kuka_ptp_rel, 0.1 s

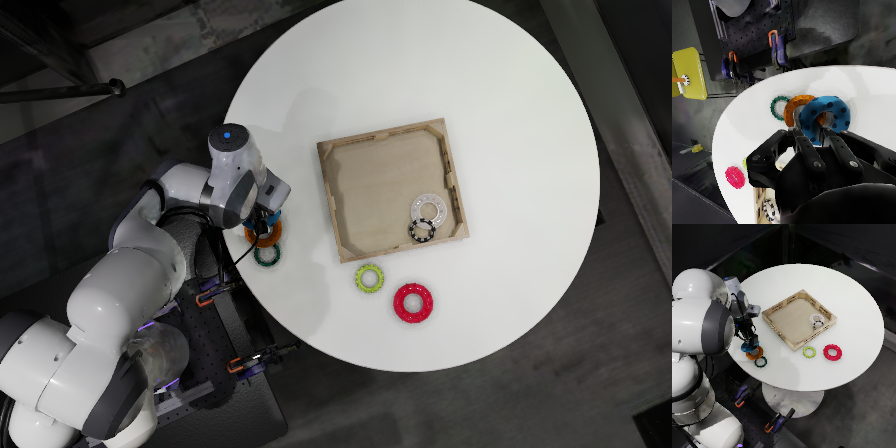R joints 6 5 29 -139 -20 124 58, 360 185 62, -11 -35 -93, 13 92 -36, 28. Camera 475 32 1387, 3 6 -100, 91 -40 0

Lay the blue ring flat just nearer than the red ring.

PTP_REL {A1 0.03, A2 -0.31, A3 -0.02, A4 0.12, A5 0.25, A6 -0.24, A7 -0.18}
GRIP(0.0)
